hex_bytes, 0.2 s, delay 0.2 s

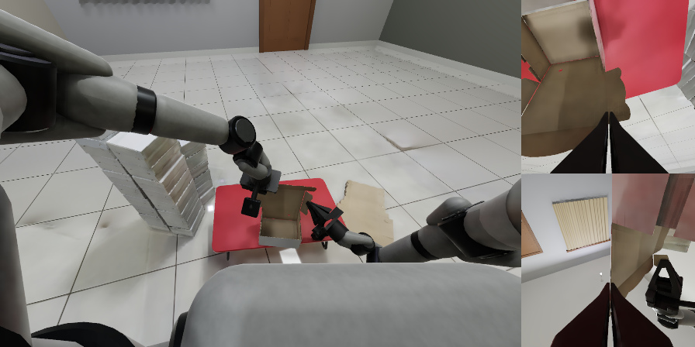R 166 506 355, -65 -20 74, -74 -5 -67, 1. L 3 445 364, 1 96 27, -96 -6 26, 2. Base. Camera 641, 0 71 70, 100 0 0

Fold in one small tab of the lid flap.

800800800800800800FEA7E27AC7DD8417F179DC1D800800800
